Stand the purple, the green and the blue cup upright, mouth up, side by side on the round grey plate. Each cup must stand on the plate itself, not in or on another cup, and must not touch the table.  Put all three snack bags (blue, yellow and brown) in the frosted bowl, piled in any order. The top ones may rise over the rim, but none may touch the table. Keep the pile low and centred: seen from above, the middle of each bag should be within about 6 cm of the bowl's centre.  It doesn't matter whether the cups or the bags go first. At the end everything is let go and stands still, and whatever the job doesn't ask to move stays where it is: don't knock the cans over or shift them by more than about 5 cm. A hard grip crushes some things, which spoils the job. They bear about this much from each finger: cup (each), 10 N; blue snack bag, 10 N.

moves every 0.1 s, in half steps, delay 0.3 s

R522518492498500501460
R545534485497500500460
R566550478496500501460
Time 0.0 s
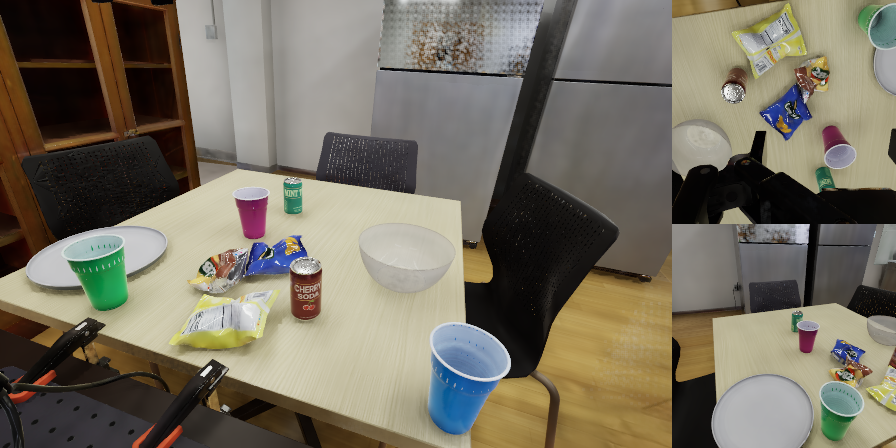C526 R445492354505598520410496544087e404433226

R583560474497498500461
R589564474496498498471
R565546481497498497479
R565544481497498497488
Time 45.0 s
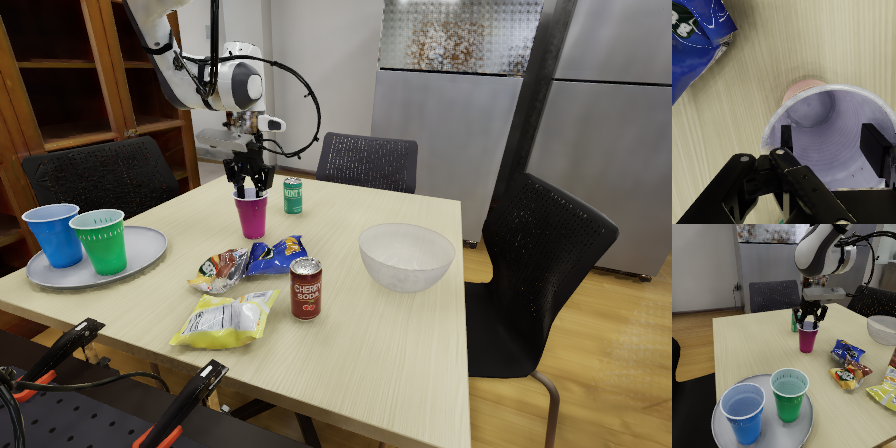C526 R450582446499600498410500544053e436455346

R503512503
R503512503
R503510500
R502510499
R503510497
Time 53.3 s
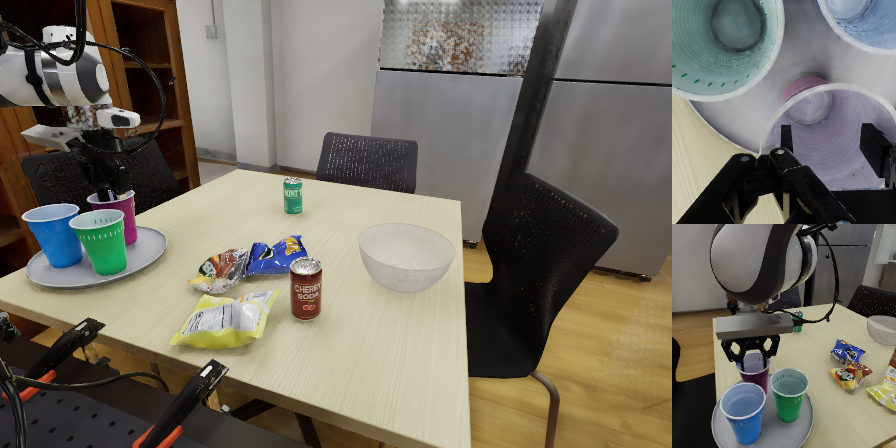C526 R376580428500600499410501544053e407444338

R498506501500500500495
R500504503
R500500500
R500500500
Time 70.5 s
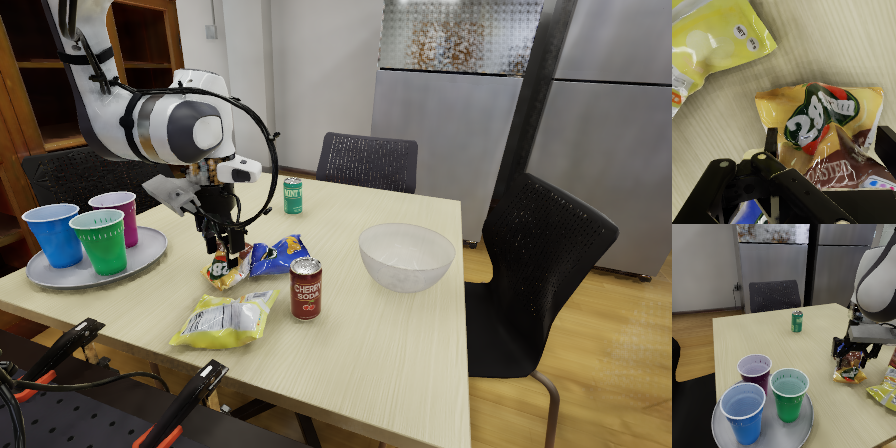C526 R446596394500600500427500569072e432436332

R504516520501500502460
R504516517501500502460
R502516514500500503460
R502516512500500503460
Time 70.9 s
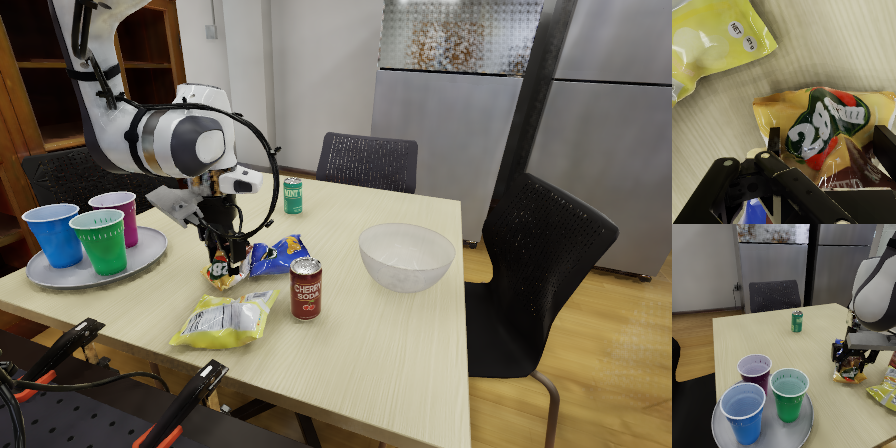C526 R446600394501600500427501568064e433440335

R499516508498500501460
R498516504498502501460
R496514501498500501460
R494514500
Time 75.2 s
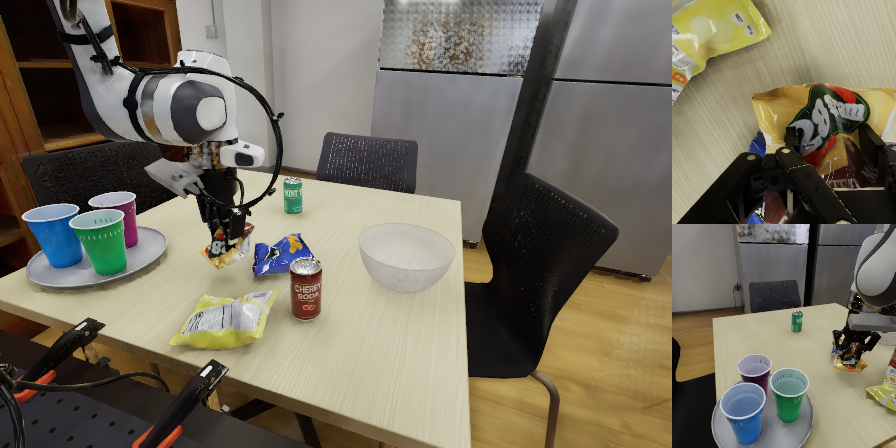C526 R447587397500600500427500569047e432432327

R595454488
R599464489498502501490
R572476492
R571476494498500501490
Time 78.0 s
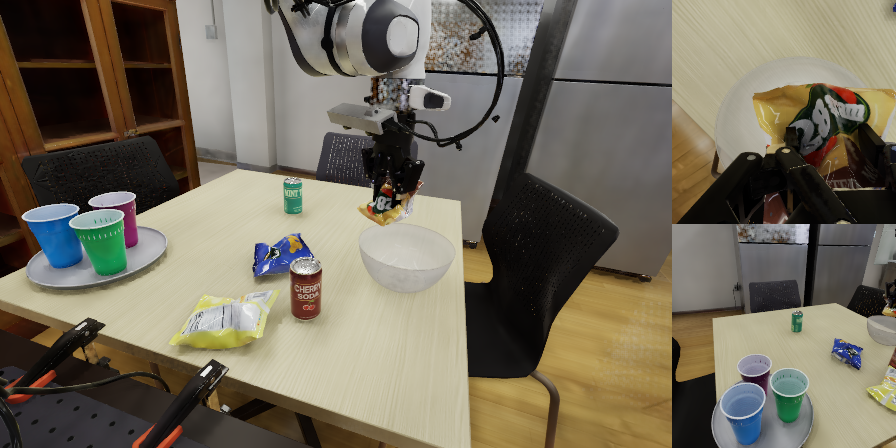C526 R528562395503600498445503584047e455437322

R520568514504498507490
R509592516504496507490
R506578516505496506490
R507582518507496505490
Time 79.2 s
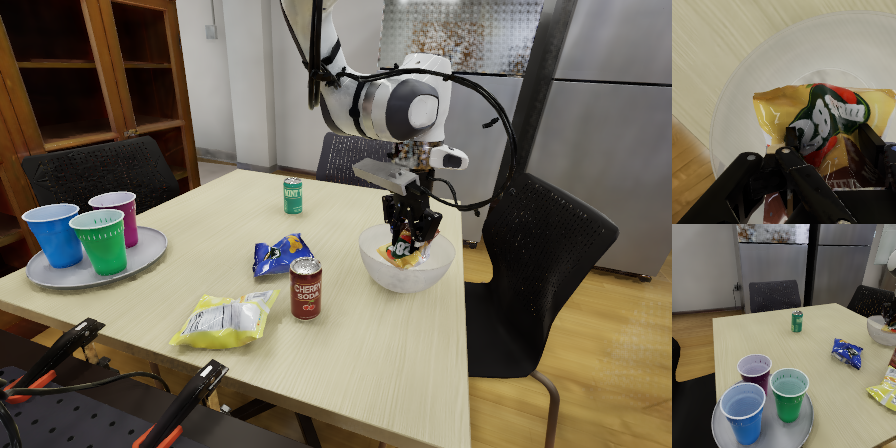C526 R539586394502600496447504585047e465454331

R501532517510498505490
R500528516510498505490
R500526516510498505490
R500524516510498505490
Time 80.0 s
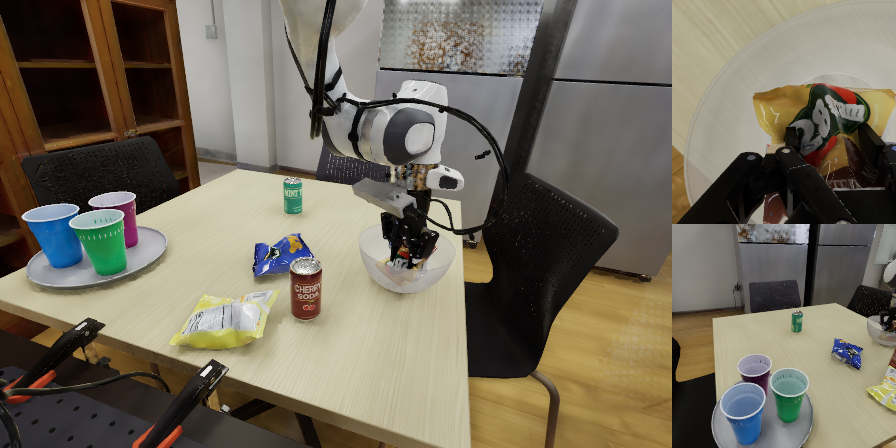C526 R539595395502600496447504585047e467460333

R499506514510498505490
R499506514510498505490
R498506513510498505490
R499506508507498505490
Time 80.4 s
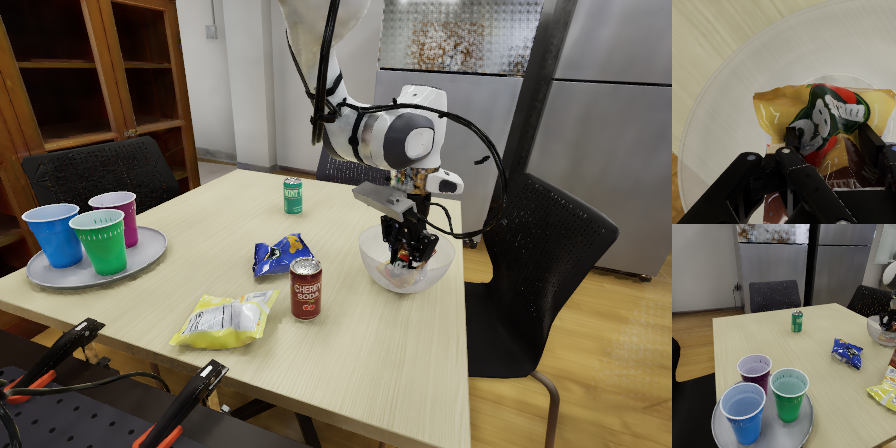C526 R539597395502600496447505585047e468461334

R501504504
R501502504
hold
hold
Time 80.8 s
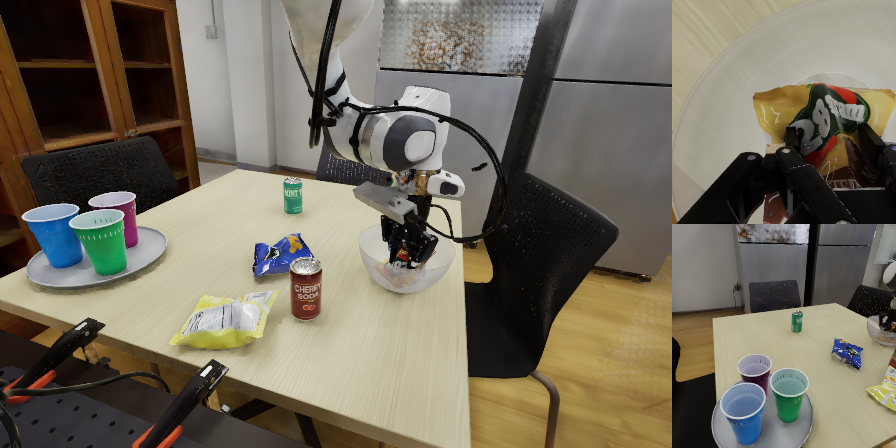C526 R539597396500600499446501584046e469461333

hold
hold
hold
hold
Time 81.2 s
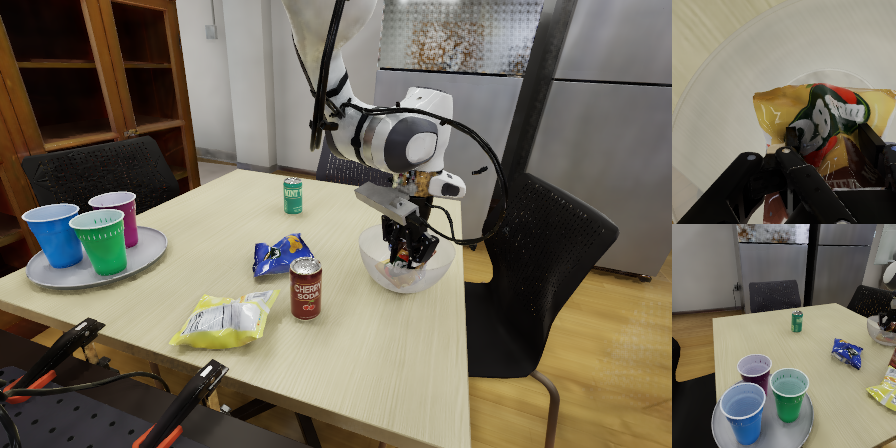C526 R539598397500600500446500584046e469462333

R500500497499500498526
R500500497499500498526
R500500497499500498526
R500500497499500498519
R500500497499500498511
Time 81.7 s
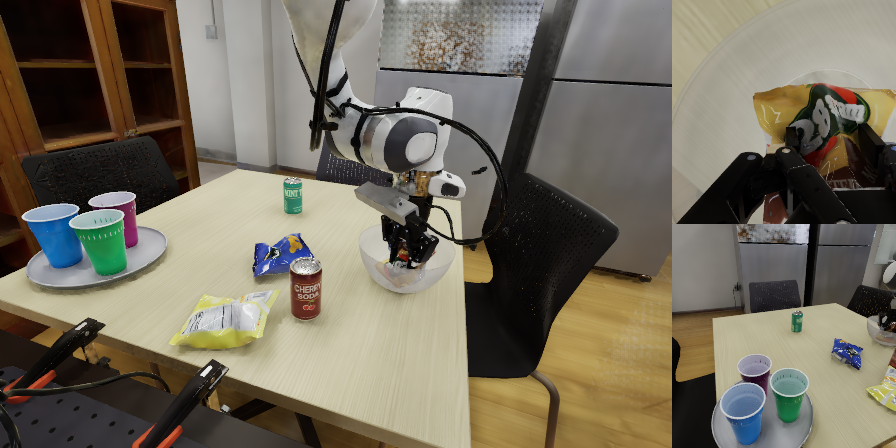C526 R539598397500600500446499584050e469462333

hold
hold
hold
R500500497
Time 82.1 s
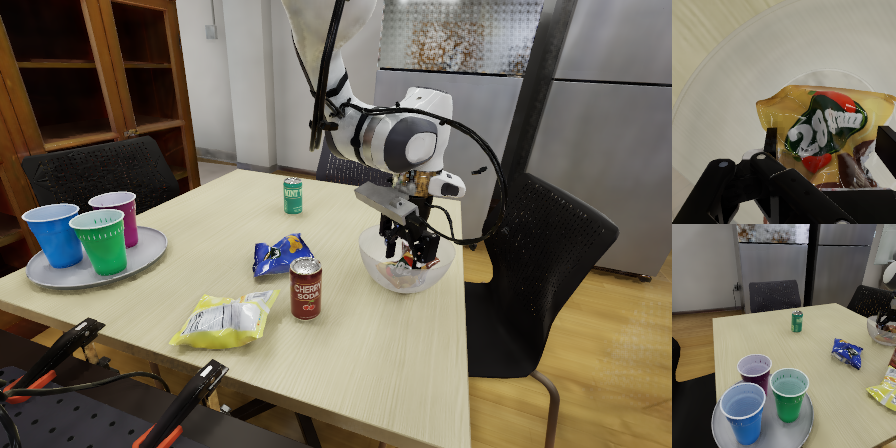C526 R539598397500600500446499584072e469462333

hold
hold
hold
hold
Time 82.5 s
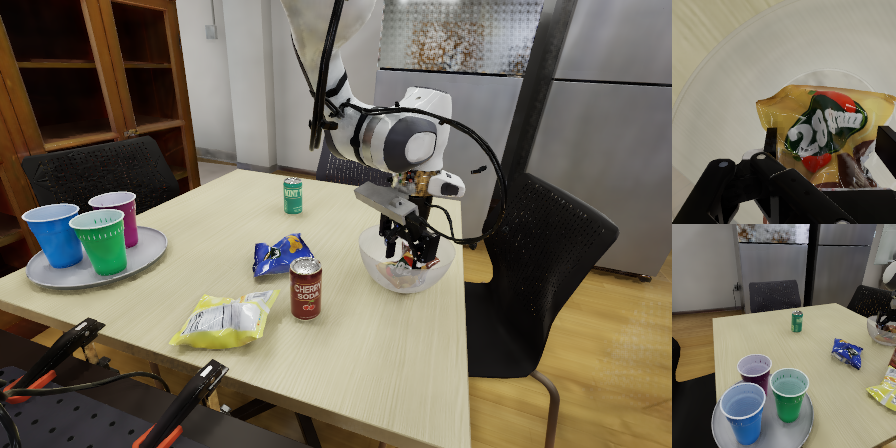C526 R539598397500600500446500584072e469462333

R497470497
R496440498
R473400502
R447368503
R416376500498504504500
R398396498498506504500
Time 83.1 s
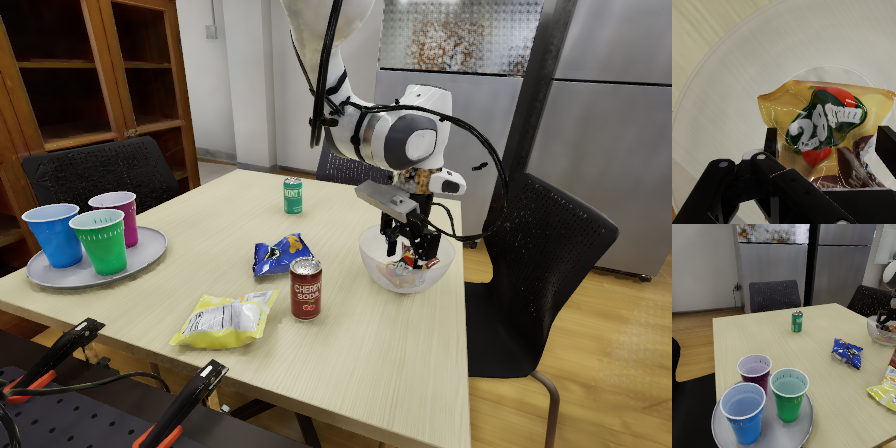C526 R540595398501600500446500584072e468460333

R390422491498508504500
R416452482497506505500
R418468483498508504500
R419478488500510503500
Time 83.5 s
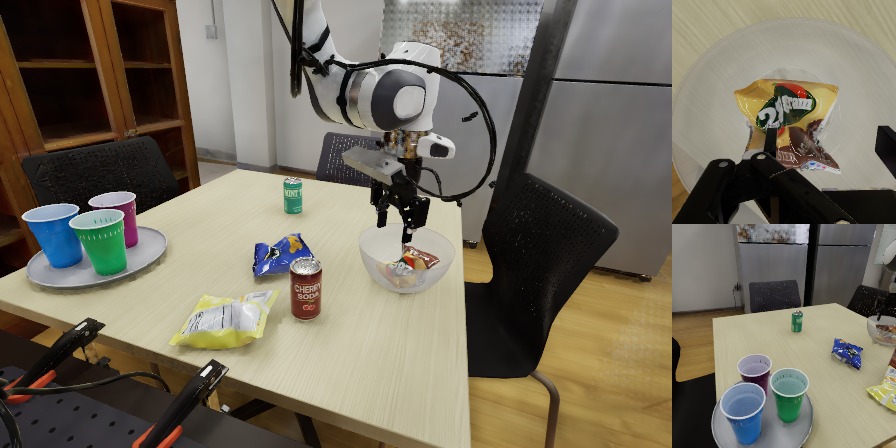C526 R531580402501600502447499585072e462450330

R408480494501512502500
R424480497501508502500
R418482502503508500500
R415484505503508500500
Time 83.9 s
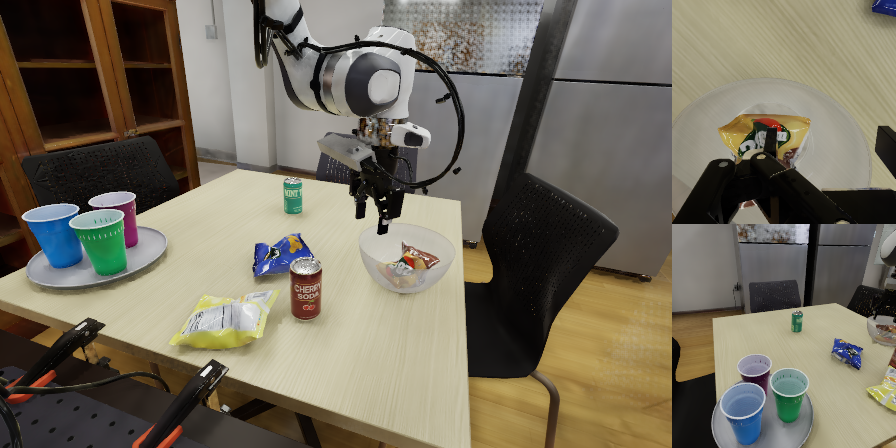C526 R520577402499600502451498587072e456443329

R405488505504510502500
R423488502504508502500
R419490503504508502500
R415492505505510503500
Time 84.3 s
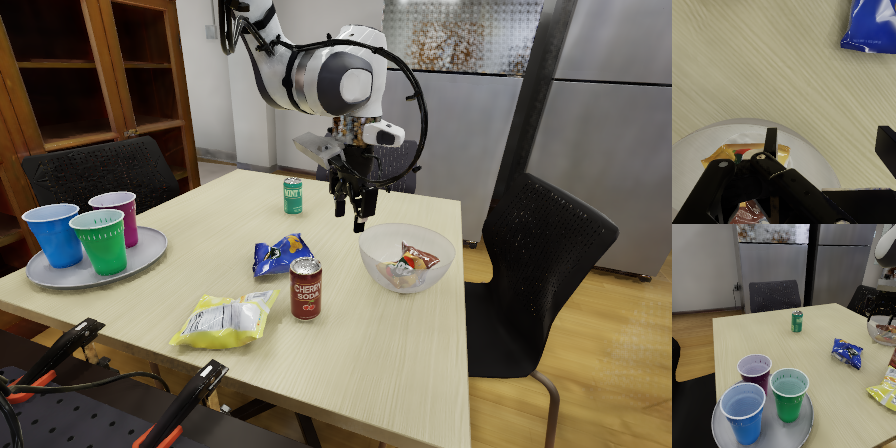C526 R508577403499600502454498589072e451440328

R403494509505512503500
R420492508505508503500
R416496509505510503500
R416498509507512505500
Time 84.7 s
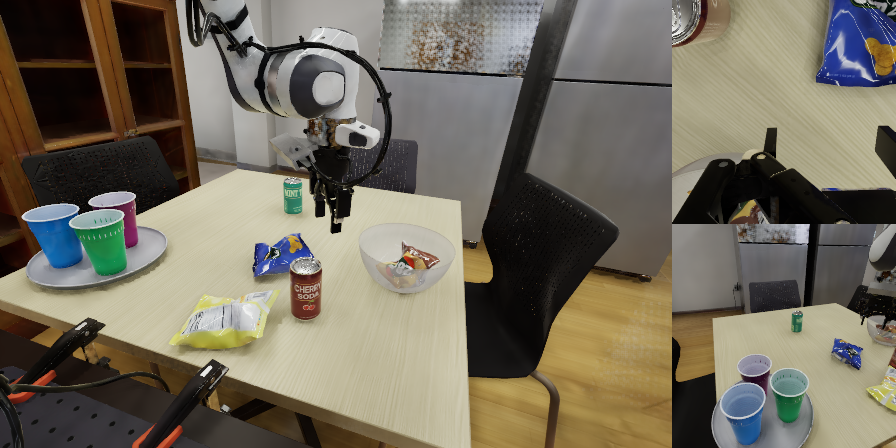C526 R497578405500600503457497590072e446438328

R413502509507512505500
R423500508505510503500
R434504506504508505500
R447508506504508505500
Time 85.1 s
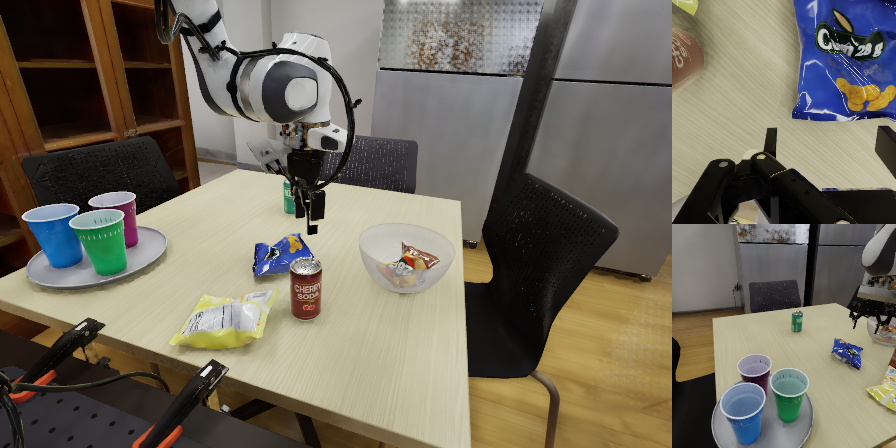C526 R486580406500600504461496592072e442437329

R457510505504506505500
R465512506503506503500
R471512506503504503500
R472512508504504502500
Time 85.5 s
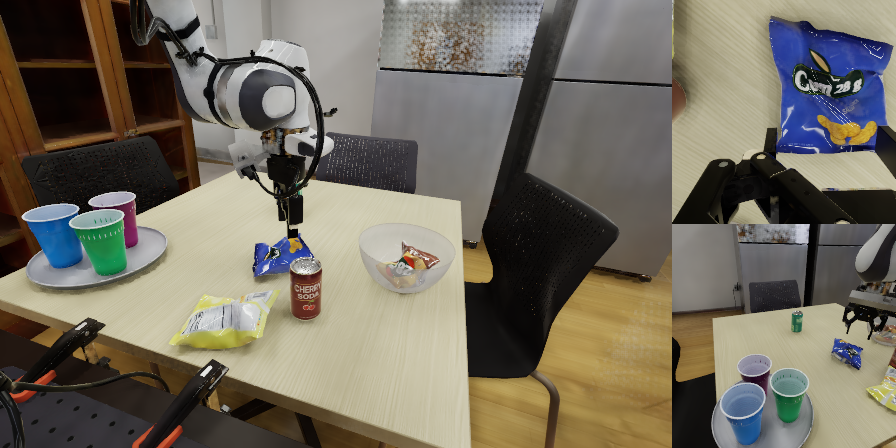C526 R477583407499600505464495593072e440437330

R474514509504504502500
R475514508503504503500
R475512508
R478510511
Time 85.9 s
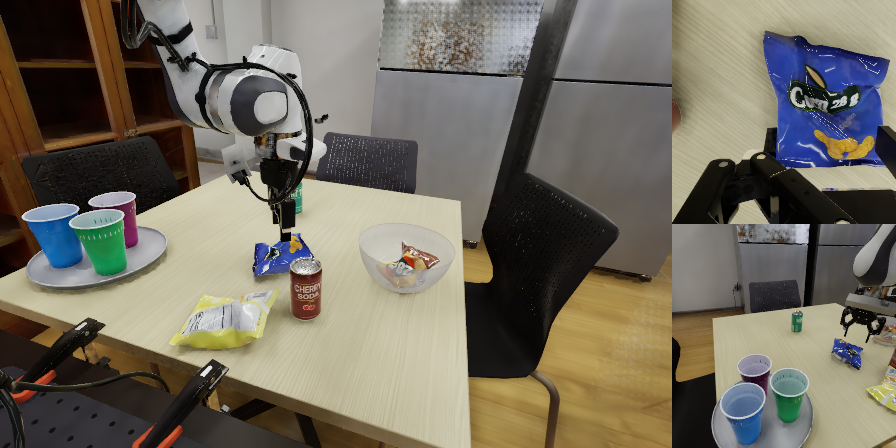C526 R474585407499600506466494594072e439437331

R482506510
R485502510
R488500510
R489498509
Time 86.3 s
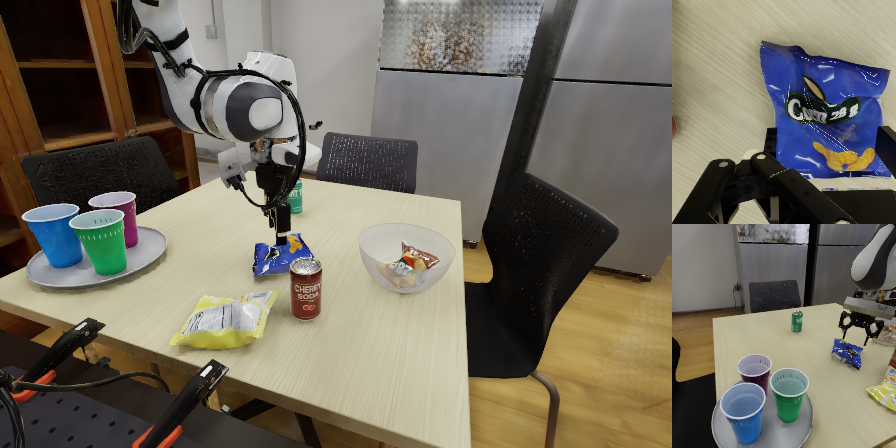C526 R472587407499600506466494594072e438438332

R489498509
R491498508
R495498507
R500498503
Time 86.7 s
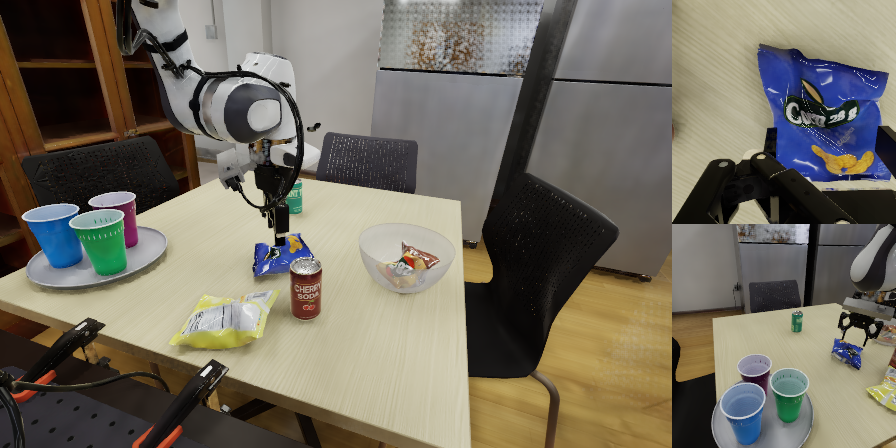C526 R471587408499600506467494594072e438438332

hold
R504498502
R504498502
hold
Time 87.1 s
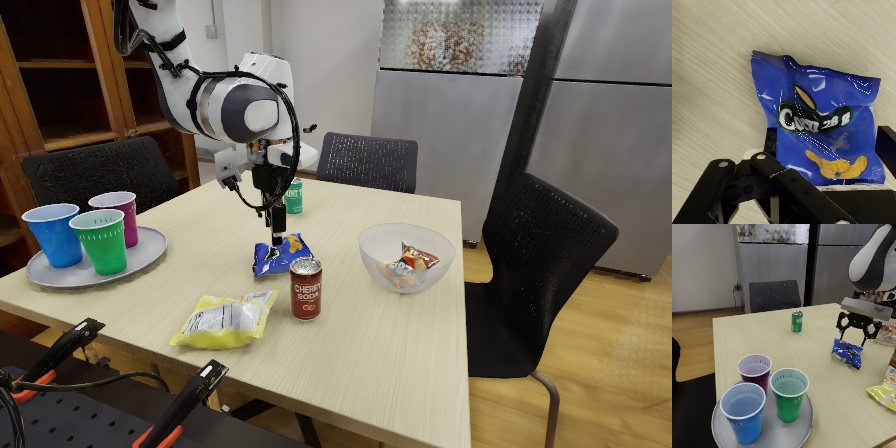C526 R470587408498600507467493594072e438438332

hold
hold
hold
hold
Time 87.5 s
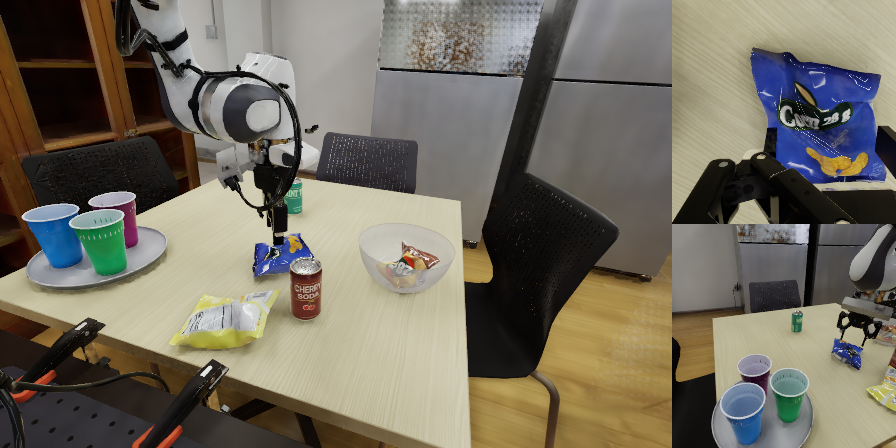C526 R471587408498600507468493594072e439438332

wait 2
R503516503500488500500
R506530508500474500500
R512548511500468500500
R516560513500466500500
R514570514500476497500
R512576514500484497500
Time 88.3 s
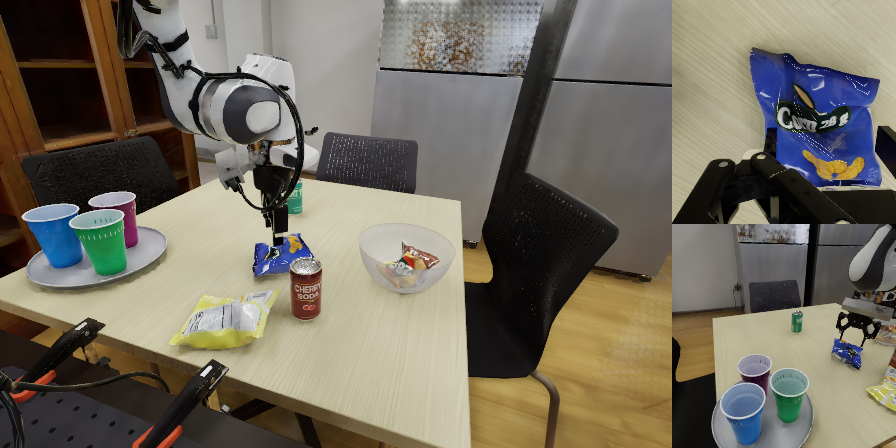C526 R470588409497600507462492592072e440439333

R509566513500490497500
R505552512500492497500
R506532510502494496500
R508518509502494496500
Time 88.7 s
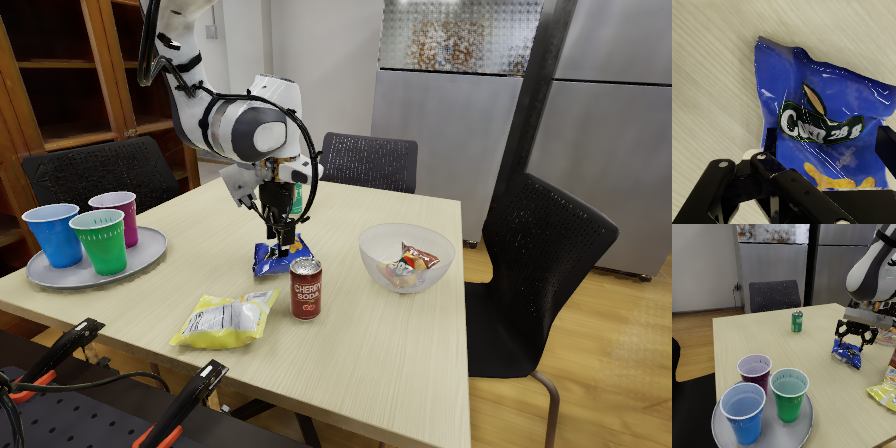C526 R471597410496600506454492588072e443445336

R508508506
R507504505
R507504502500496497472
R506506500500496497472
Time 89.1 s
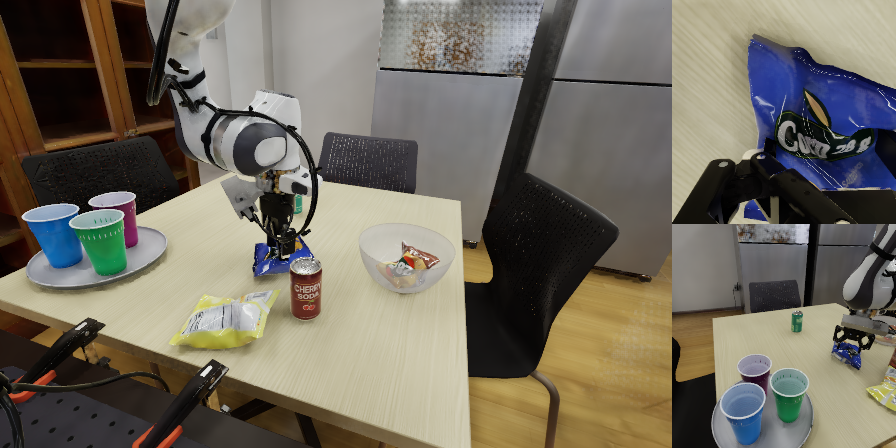C526 R471601411496600506453493588072e444449339

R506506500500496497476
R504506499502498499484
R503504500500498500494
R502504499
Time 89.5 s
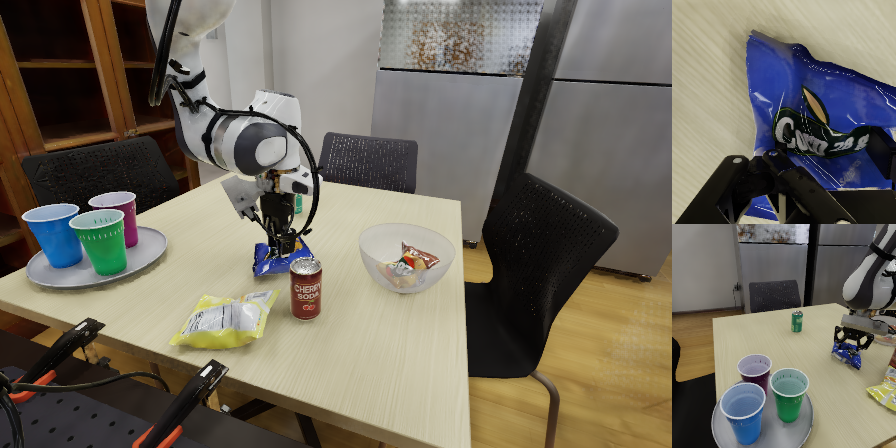C526 R471601411496600506452493587055e444449339

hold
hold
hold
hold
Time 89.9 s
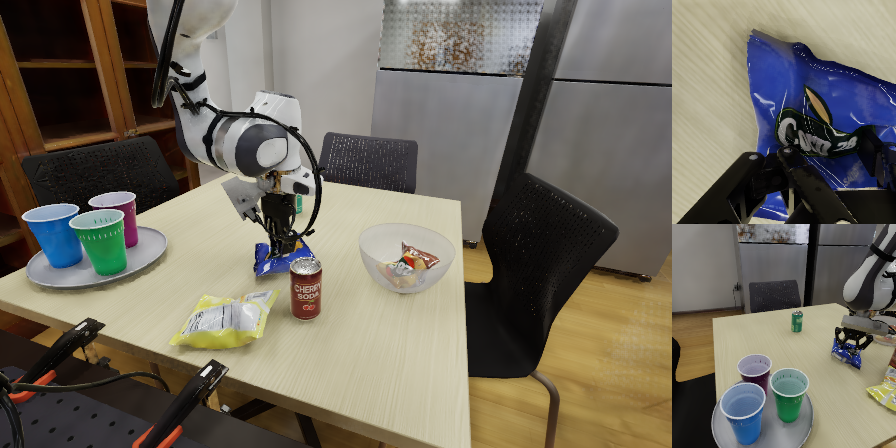C526 R472602411497600507451493587044e445449339

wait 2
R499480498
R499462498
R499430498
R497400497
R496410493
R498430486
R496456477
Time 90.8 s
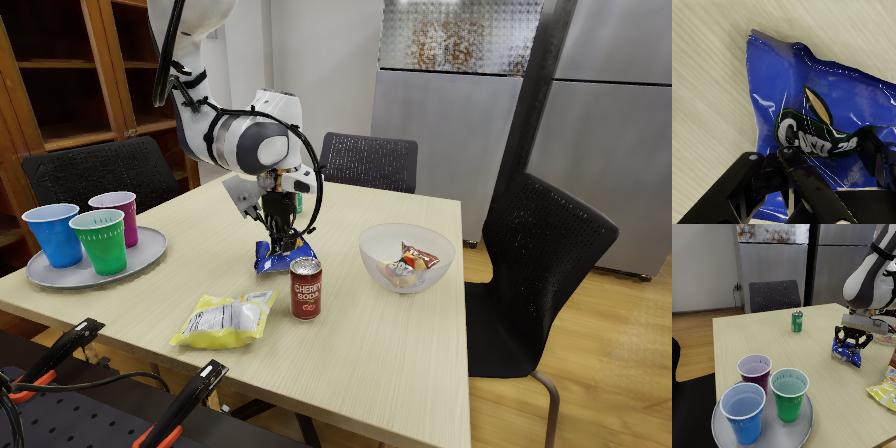C526 R472600412497600507450492586044e445448339

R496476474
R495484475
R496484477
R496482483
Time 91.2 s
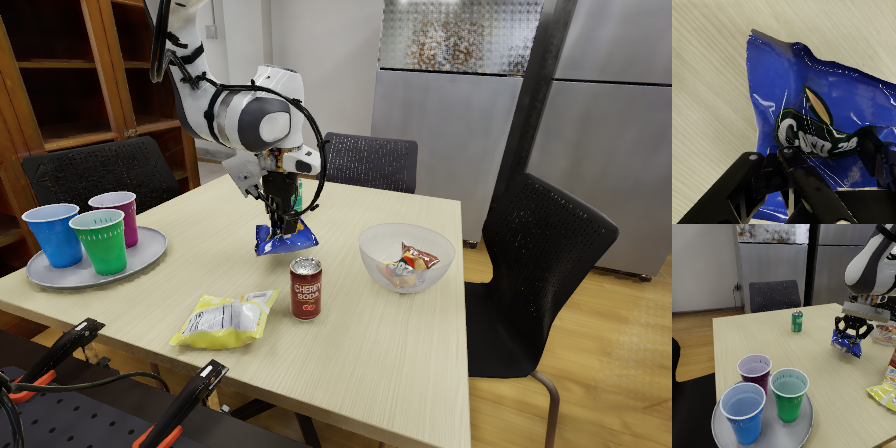C526 R472591414496600508450491586044e443443335

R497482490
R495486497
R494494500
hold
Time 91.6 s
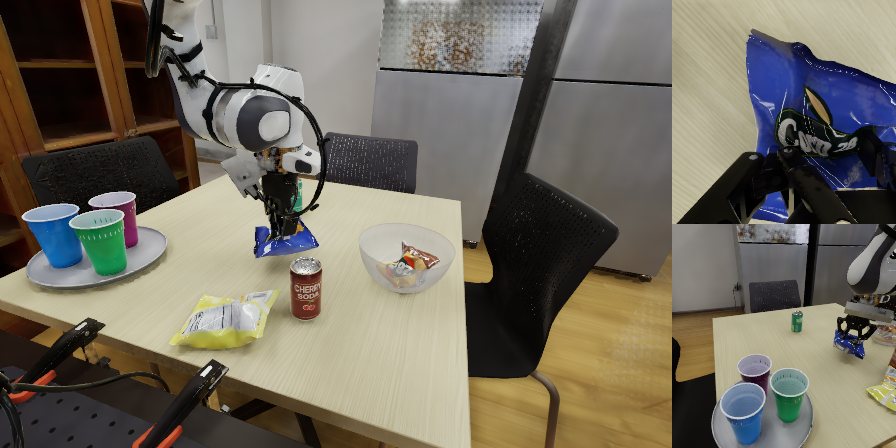C526 R472591411496600507450492586044e443442334

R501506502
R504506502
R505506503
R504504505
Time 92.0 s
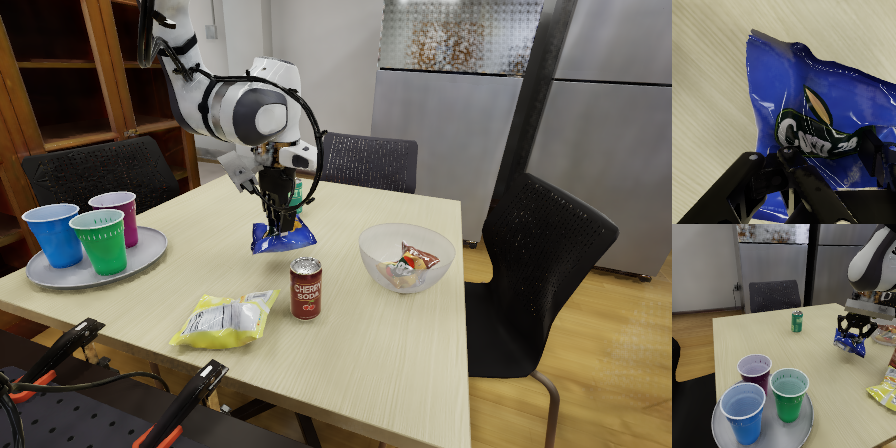C526 R471589411496600506451493587044e442440333

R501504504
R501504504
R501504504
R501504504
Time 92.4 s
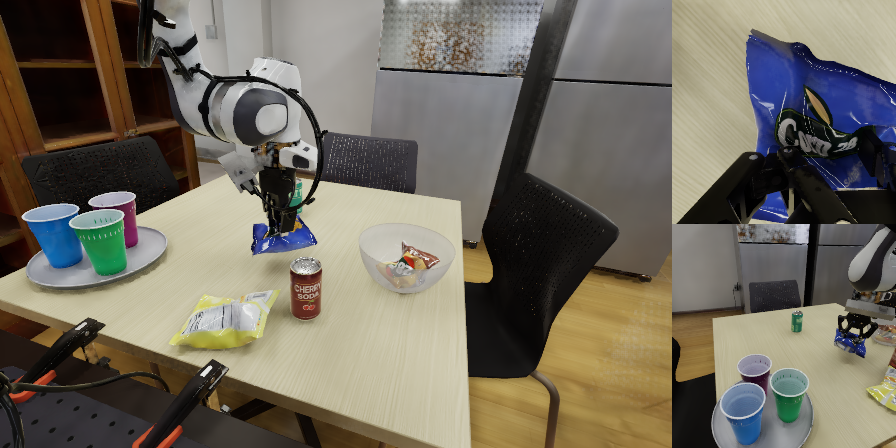C526 R472589410496600506451493587044e442441333

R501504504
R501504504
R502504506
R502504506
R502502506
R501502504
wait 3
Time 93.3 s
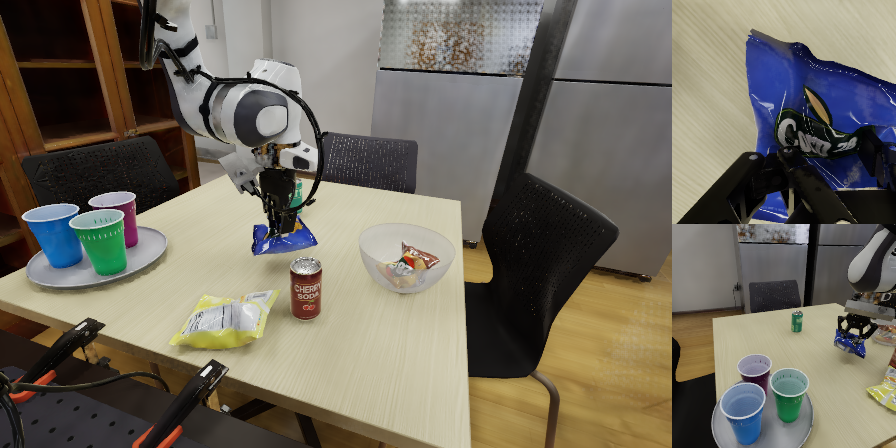C526 R472589411496600506451493587044e442441333

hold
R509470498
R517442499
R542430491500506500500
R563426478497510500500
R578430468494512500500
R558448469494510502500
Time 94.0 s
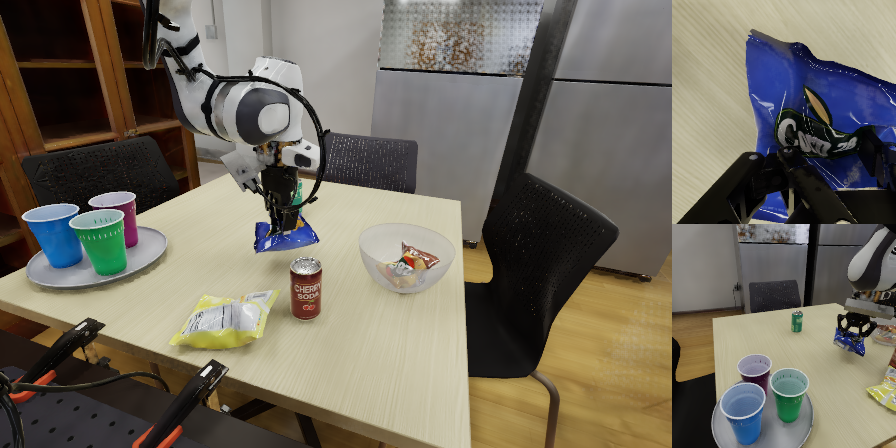C526 R473587412497600507451492587044e442440333

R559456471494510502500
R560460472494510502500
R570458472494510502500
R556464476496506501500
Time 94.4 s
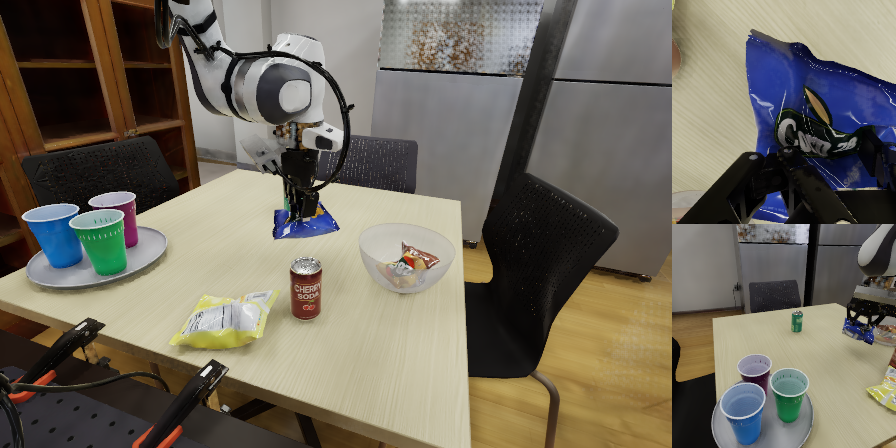C526 R485579410498600507456493589044e444437329

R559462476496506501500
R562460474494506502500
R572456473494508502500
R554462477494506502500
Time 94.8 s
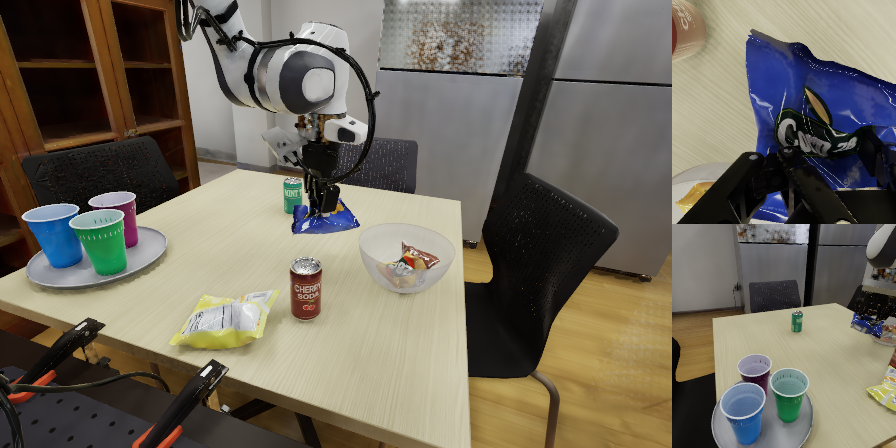C526 R495575408499600506461494592044e446437327

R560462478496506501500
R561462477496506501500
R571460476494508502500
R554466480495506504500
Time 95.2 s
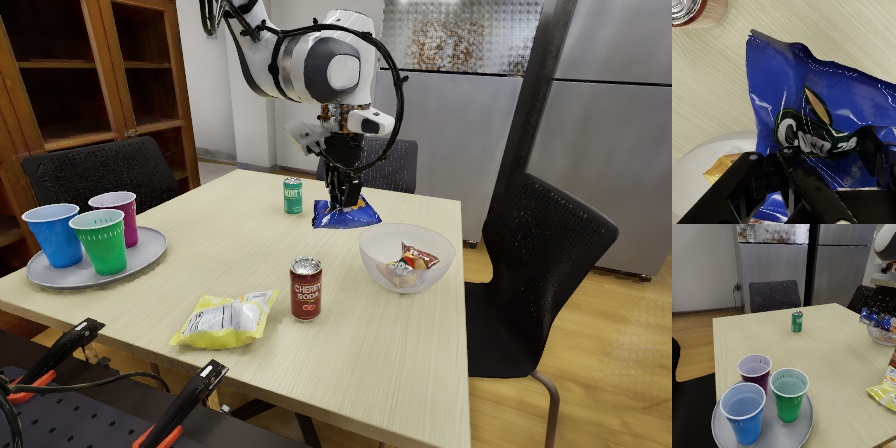C526 R506571405500600504466496594044e449437326

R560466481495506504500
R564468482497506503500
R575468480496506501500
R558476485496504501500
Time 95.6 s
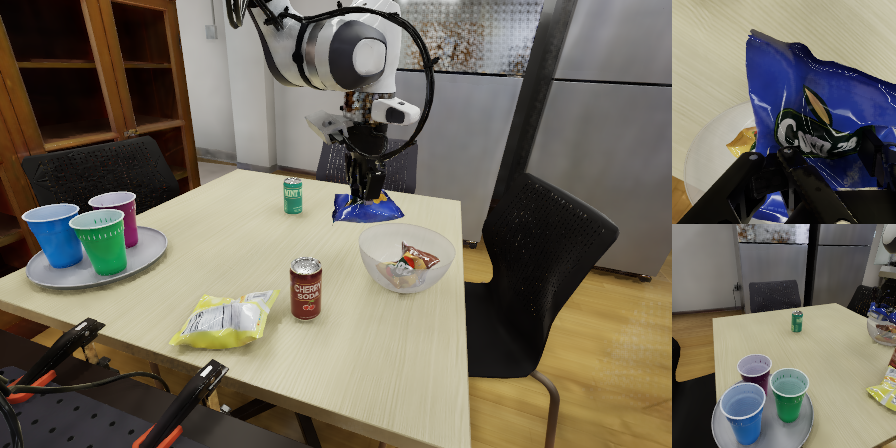C526 R516566402500600503471497596044e451437324

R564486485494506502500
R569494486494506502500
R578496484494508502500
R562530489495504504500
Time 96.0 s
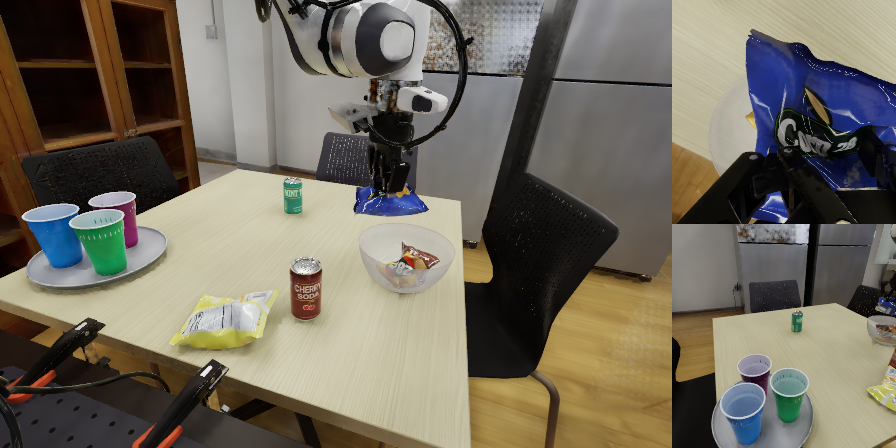C526 R526562399501600503476498597044e454437323

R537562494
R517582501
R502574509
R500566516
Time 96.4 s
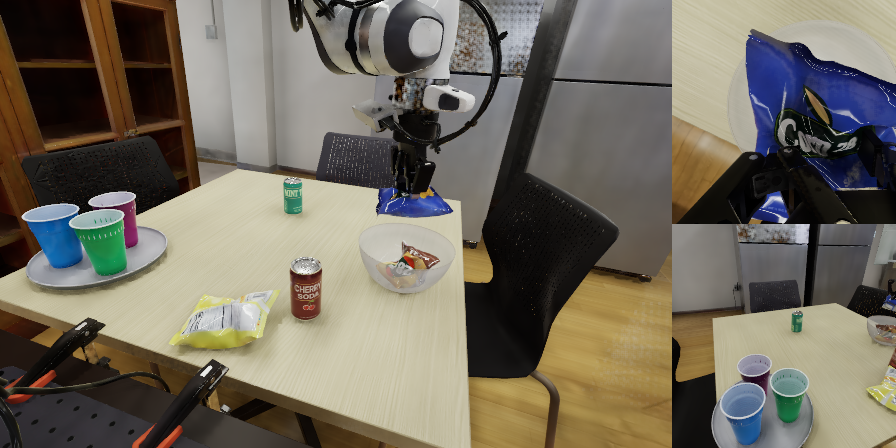C526 R537562396501600501480500598044e458441325

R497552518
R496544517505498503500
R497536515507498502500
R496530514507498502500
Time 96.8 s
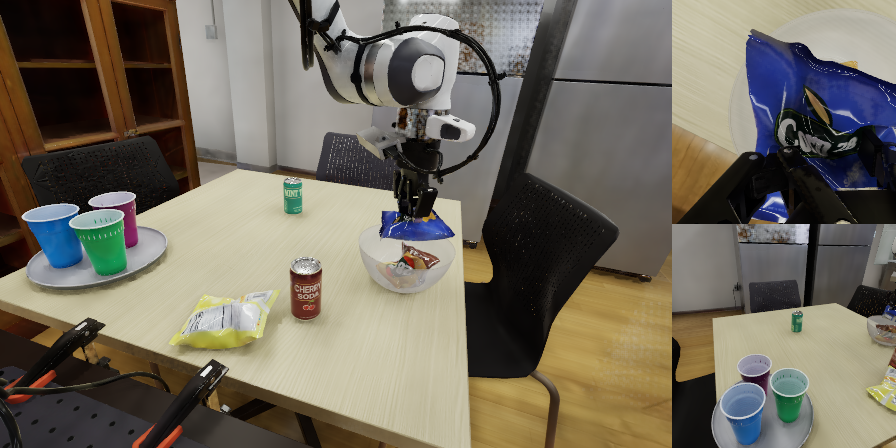C526 R538574395501600497480503598044e461447328

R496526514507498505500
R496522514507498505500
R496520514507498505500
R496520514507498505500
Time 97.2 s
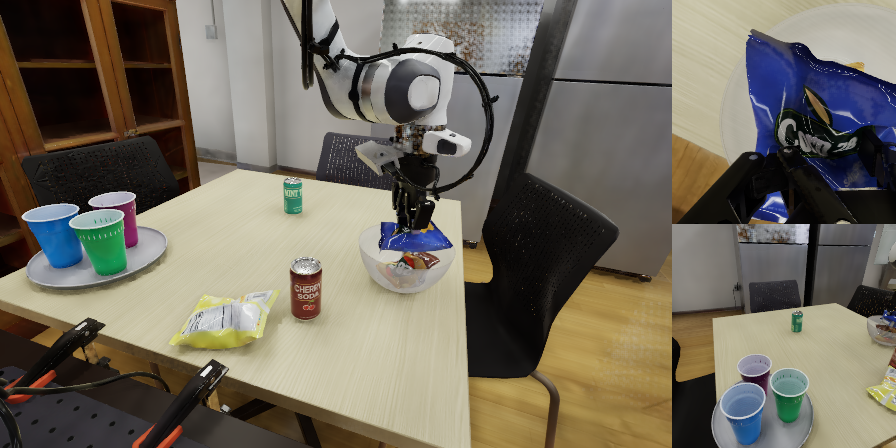C526 R539579395502600497480503598044e462450330

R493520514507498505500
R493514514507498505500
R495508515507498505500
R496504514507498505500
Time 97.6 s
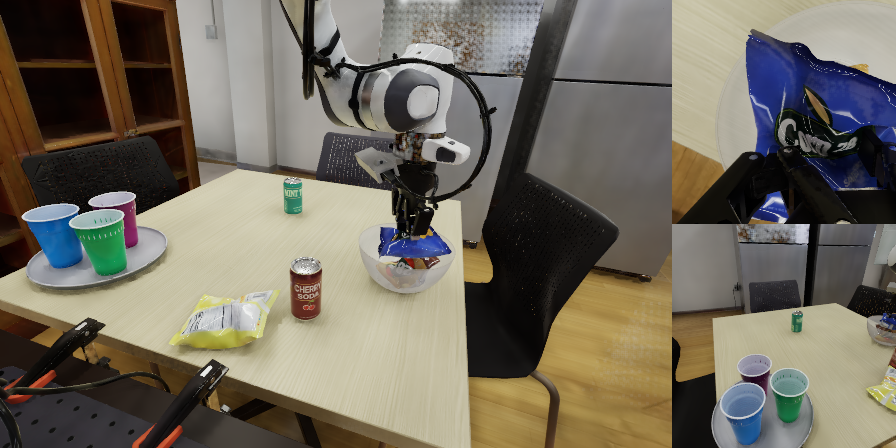C526 R539582395502600497480503598044e463452331

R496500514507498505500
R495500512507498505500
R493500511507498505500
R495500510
